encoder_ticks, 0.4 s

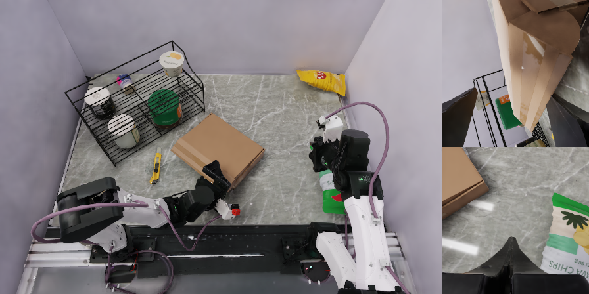R joints -4 43 49 -43 -16 -11, 237 -283 218, 79 21 -57, 26 -96 1, 0. L joints -70 87 25 35 -30 78, 227 14 105, 74 -56 -38, -28 26 -92, 85. Camera -181 21 963, 51 -3 -86, -2 -100 2
1997,2539,2604,1560,1871,1918,0,1250,3037,2333,2445,1706,2937,85

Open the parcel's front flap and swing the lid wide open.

1997,2539,2604,1560,1871,1918,0,1300,2996,2596,2134,1766,2977,86
